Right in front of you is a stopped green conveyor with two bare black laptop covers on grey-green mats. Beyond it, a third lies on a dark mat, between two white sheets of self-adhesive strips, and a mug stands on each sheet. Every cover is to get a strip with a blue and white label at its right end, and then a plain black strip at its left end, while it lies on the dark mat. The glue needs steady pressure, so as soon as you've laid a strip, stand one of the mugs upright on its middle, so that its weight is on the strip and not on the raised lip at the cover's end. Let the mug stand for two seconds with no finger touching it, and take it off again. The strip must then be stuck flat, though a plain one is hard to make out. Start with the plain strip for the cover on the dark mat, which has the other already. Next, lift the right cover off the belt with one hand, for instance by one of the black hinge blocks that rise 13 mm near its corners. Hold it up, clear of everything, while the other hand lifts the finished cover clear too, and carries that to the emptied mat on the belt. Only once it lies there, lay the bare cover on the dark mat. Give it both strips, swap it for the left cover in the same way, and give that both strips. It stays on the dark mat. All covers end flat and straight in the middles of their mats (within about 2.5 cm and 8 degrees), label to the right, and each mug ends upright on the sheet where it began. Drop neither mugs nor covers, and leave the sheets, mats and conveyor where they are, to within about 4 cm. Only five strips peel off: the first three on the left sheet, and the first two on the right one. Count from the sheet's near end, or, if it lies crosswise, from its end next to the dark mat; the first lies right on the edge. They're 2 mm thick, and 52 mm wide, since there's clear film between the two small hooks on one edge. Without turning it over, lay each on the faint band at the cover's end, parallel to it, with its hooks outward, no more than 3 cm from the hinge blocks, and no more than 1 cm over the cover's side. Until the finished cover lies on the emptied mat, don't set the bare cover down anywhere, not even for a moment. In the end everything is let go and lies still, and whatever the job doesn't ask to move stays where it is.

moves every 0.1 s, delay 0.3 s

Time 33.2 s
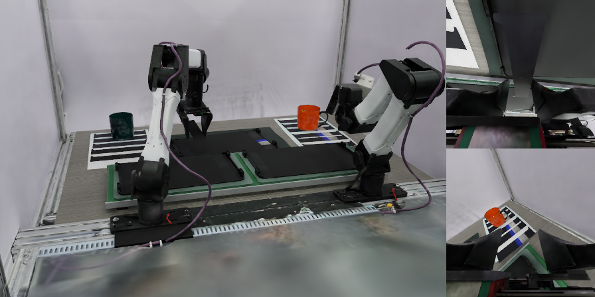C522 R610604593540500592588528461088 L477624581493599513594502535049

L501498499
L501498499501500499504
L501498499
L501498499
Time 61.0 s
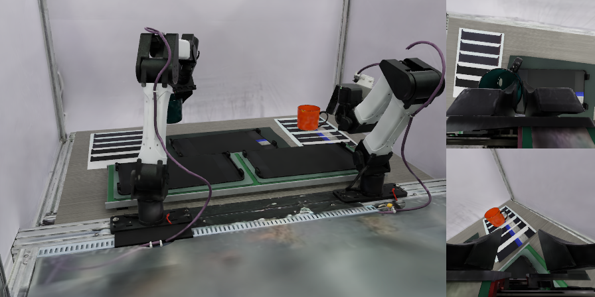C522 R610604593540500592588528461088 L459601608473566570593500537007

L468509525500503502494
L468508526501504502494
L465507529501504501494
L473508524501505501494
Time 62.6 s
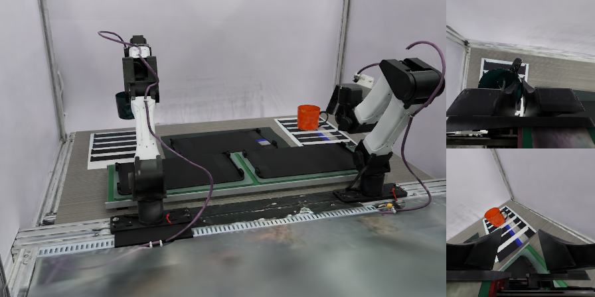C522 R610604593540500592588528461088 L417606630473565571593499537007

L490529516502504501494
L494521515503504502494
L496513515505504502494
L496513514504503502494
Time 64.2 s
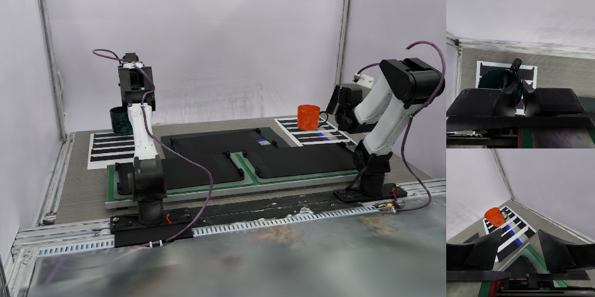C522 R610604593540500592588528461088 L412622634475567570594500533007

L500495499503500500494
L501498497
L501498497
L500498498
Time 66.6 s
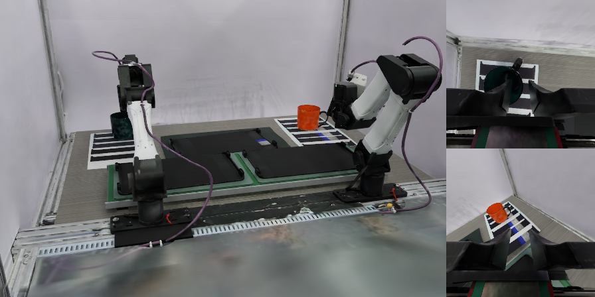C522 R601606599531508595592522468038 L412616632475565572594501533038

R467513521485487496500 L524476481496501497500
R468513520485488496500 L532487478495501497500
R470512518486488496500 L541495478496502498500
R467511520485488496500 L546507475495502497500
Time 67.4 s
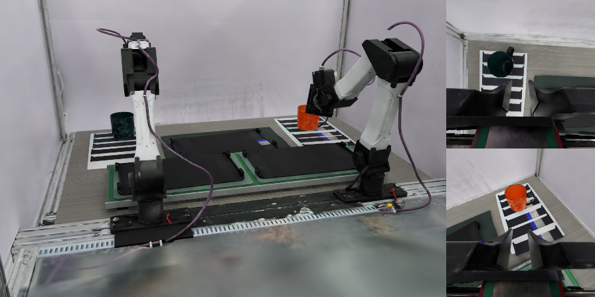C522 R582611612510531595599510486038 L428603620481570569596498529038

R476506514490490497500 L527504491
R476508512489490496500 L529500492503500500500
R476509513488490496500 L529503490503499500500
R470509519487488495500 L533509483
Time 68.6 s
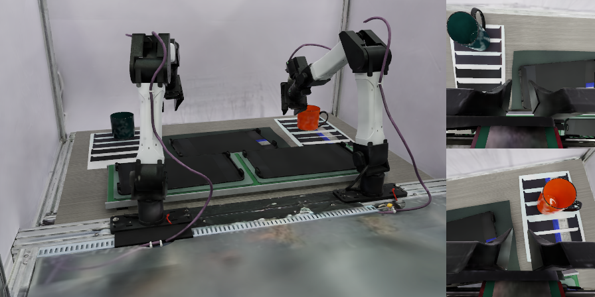C522 R560616629489556582599503512038 L456607603486573567597496526038

R478508510489490496500 L526511487
R479510507488490496500 L528510487500499500500
R479512506487489495500 L527512485
R473510514486488496500 L532515478498498500500
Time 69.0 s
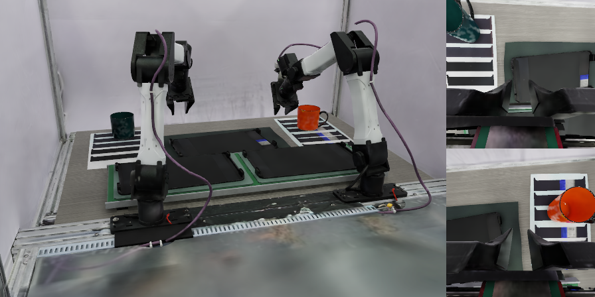C522 R552618634483564575598502521038 L466607597488573567597494524038

R479509508489490496500 L527512485
R483511502490492496500 L528511485
R485511498491493496500 L526513483498497501500
R481507506492494497500 L531517477497497501500
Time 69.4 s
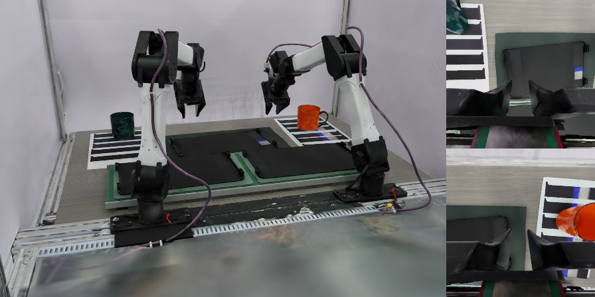C522 R545620640478571567596502529038 L476608592490574567597493522038

R485506505494496498500 L525515482498498501500
R493506499495497498500 L524516479497498501500
R500505493496498498500 L523516478497497501500
R501502495497499498500 L529517475497497502500
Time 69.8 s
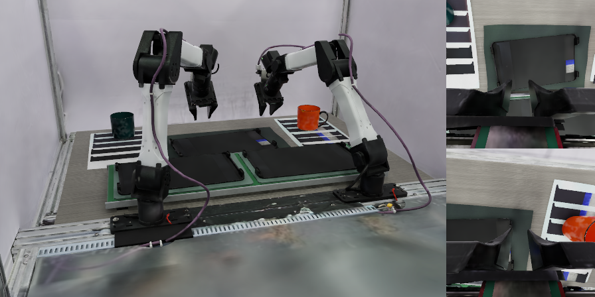C522 R539622643476575562594502534038 L486609587492574567597491521038

R501500497 L523516479496498502500
R501500498 L524517478496498502500
L522518477496497503500
L526520473496497503500
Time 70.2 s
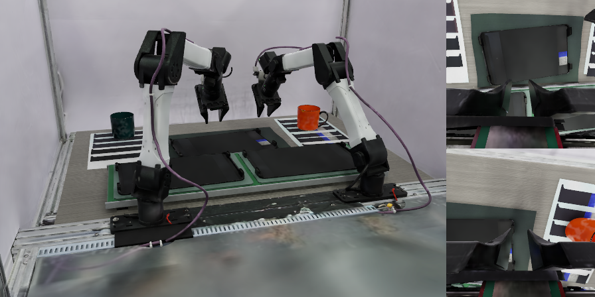C522 R539623641477577559594502535038 L496610581495574567597489520038

L521519477496497503500
L520519478496497503500
L515518481496496504500
L515518482496496504500
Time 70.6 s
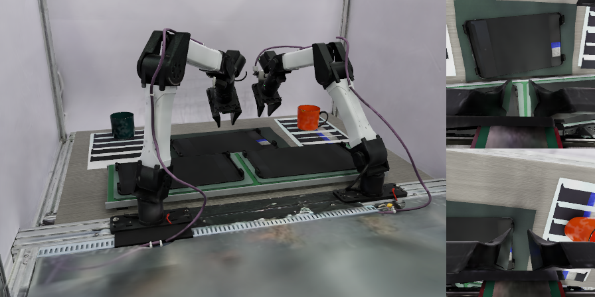C522 R540623641477578558594501535038 L507612574498575566597487518038

L516518482496498505500
L510518488497498505500
L506517492497497505500
L504517494498496505500
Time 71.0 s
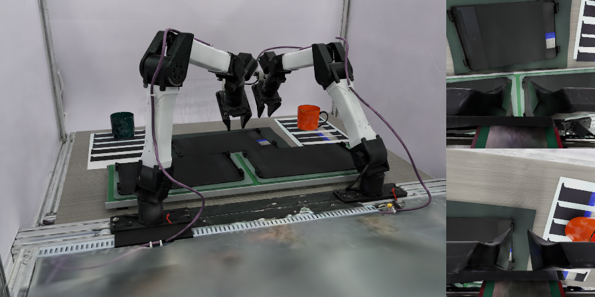C522 R540624641477578558594501535038 L513612570498576565597486519038

L505518494498497506500
L506518494498498506500
L505518494497498506500
L504519495497498506500
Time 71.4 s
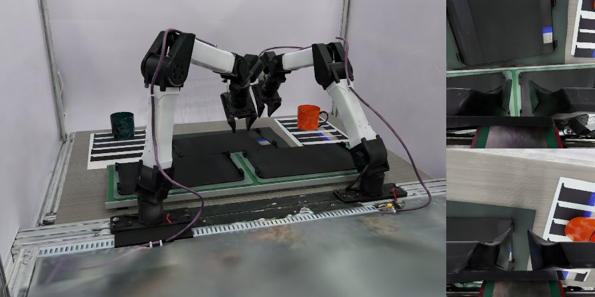C522 R540623641477578558594501535038 L516612567499576565597485520038

L504519496497498507500
L504518497498498507500
L502518499498498507500
L499517501498498506500
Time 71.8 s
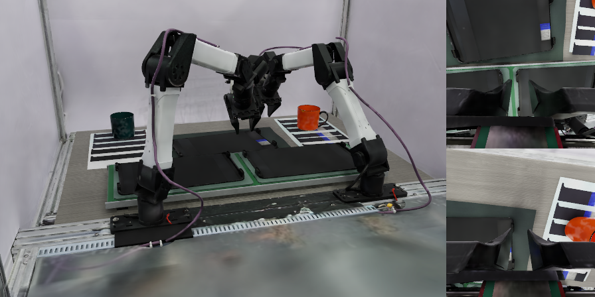C522 R540623641477578558594501535038 L518613565499576564597484520038

L498516502498498506500
L497516502498498506500
L498517502498498507500
L498515501498498506500
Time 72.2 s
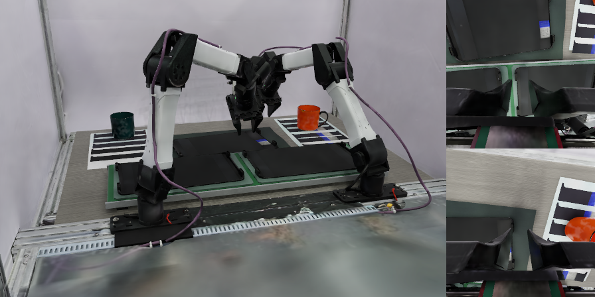C522 R540623641477578558594501535038 L519613564499577564597485520038

L499510500499499504500
L499502500
L499498501
L500497501
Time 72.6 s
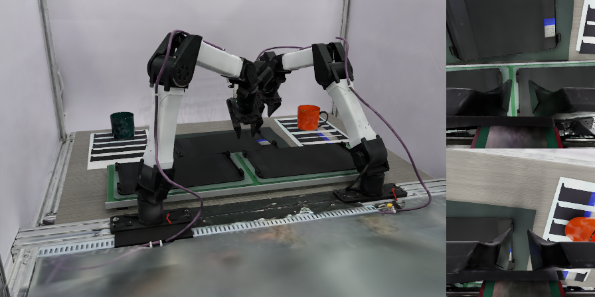C522 R540623641477578558594501535038 L518618565494578562597491522038

L500498500
L501498500
L501498500
L501498500
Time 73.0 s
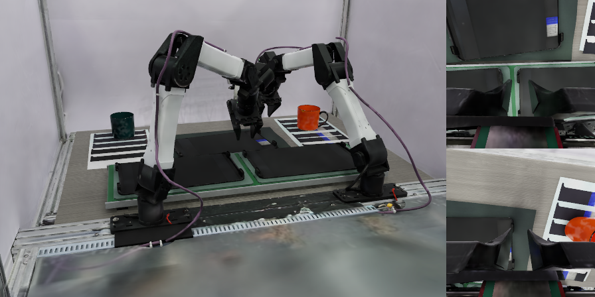C522 R540623641477578558594501535038 L518618565493578563597491522038

L501498500
L500498500
L500498500
L500498500
L501498500
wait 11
L501512499496500502500
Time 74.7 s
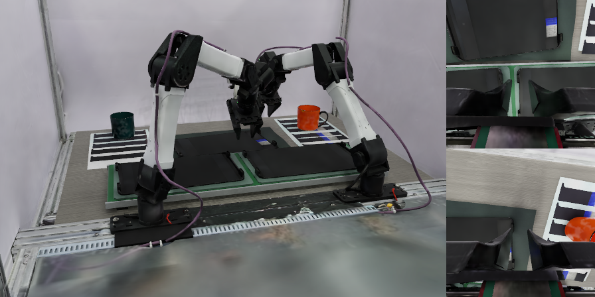C522 R540623641477578558594501535038 L518617565493577563597491522038

L502521498494499504500
L502522498493499505500
L501529497491499506500
L498533495490499507500
L496533494490499507500
L496530494490499507500
L497525495491499506500
L497522496493499504500
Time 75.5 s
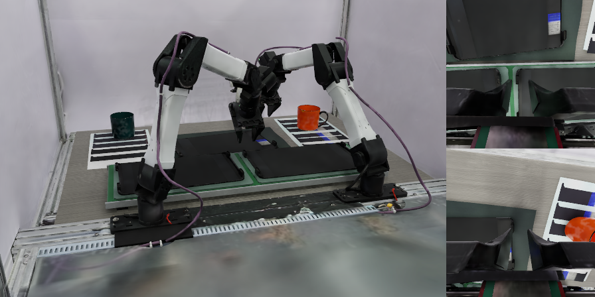C522 R540623641477578558594501535038 L519622565490580560597495523038

L496522495494499504500
L495523494494500503500
L495526494494500504500
L495527494494500504500
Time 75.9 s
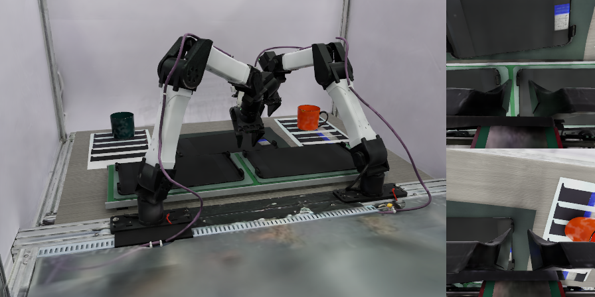C522 R540623641477578558594501535038 L519625565489581558597497523038

L494527494494500504500
L494527493494500504500
L494525493494500504500
L494524494494500504500
L494523494494500504500
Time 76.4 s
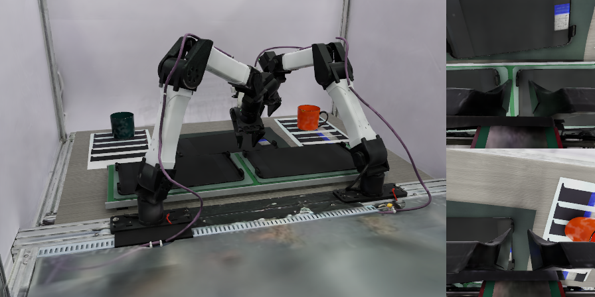C522 R540623641477578558594501535038 L519626565489581558597497523038

L494523494494500504500
L495521494494500503500
L496514495496500502500
L498505498
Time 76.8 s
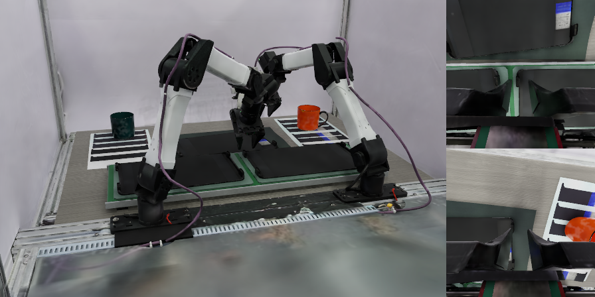C522 R540623641477578558594501535038 L519628565488582556597499523038

hold
hold
L500499500500500500462
L500499499499500500462
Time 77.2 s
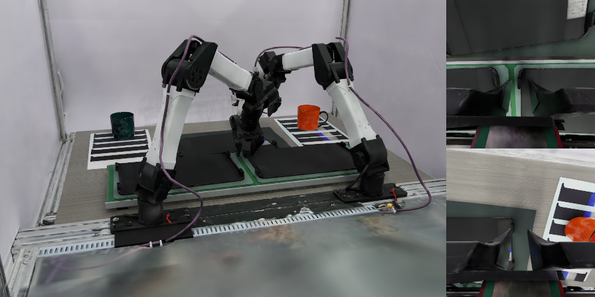C522 R540623641477578558594501535038 L518632563486583553597501523038

L499499499499500500476
L499499500500500500492
L500499499500500500492
L500499499500500500492
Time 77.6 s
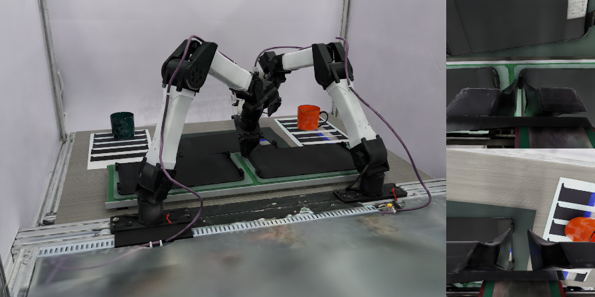C522 R540623641477578558594501535038 L518632563486583553597501523009

L500486499
L499474500
L500459500499499499491
L500446500499499498491
L502443501500499496491
L499440501501499494491
L494438499501498493491
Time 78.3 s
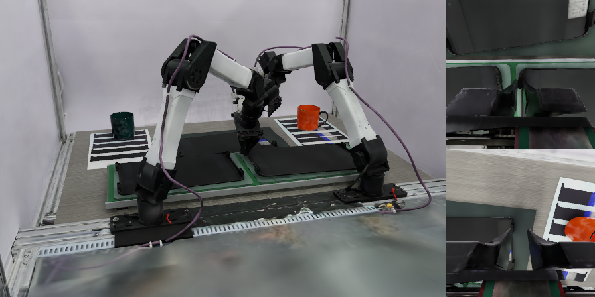C522 R540623641477578558594501535038 L518625563484585551597504523010

L492432500502498492491
L496440501504498492491
L486444499505499492491
L476452495505500493491
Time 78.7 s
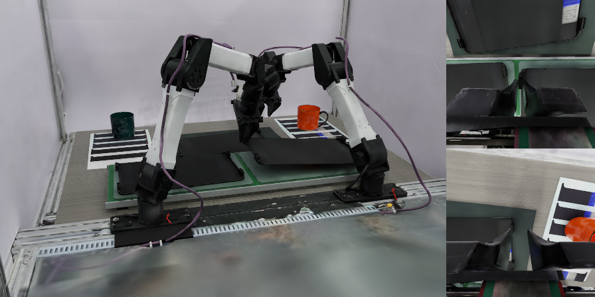C522 R540623641477578558594501535038 L516615563484587547597505524010

L465455492504500494491
L471461494504500495491
L470467493504501495491
L470473493504502495491
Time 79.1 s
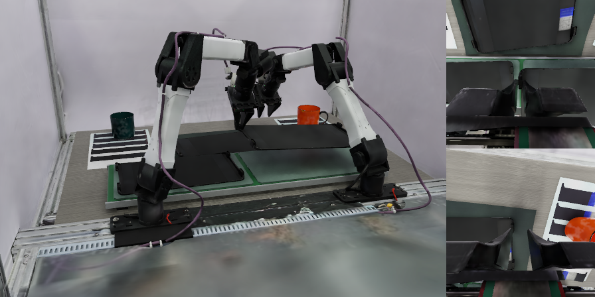C522 R540623641477578558594501535038 L510607562485587548597502526010

L463476491503503496491
L473475495505502495491
L472472497506502495491
L471475496506503495491
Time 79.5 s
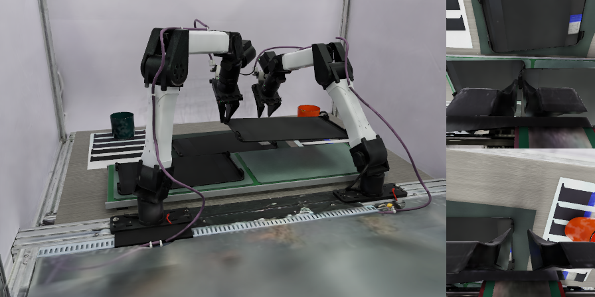C522 R540623641477578558594501535038 L498602559484588546596503527010

L465478494505503495491
L473480496505503495491
R493506497499500500500 L473478498506503495491
R487511494497500499500 L475479497506504495491
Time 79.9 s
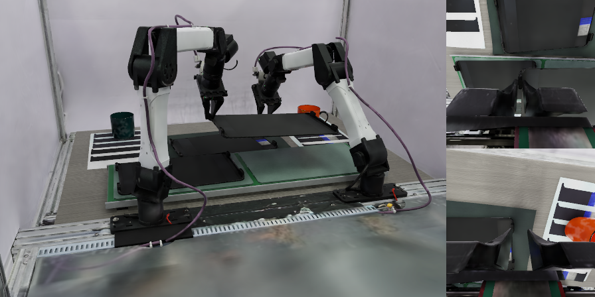C522 R540623641477578558594501535038 L486599556485588545596503527010

R483516493495500498500 L472482496505504495491
R486516494495501498500 L480483498506503496491
R494526492493502496500 L485482500507504496491
R502532490491503495500 L490485500506504496491
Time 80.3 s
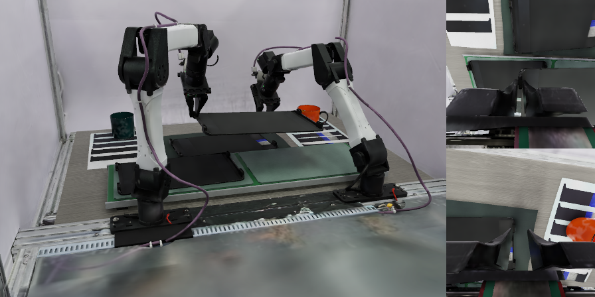C522 R536623641476577559593501537038 L475596554485588545596502528010

R504533491491504495500 L490486500506504496491
R505531493492504495500 L489486502506503496491
R506525493493504495500 L493485502507503496491
R508521495495504496500 L500486503507503495491
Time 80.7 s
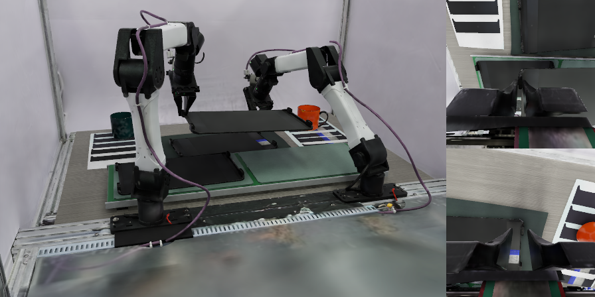C522 R531628639475580555592502539038 L468595552485588545596502527010

R509518496496504496500 L504487504506503495491
R510518496496504496500 L506488505506503495491
R511521496496503496500 L506488506507502496491
R512523496496503496500 L506488506507502496491
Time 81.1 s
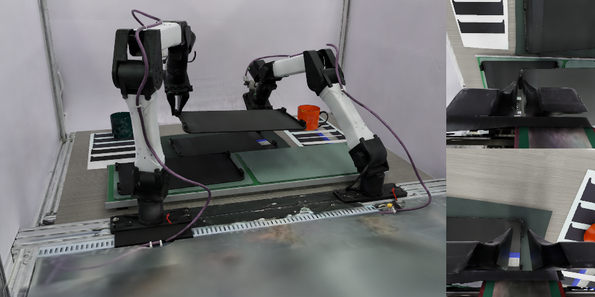C522 R532632639477582553593502538038 L465594552485588545596502527010

R511524495496503496500 L506488506507502496491
R510524495496503496500 L505488505506501496491
R509522495497503496500 L504491505505501497491
R509520496497503496500 L502494504503500498491
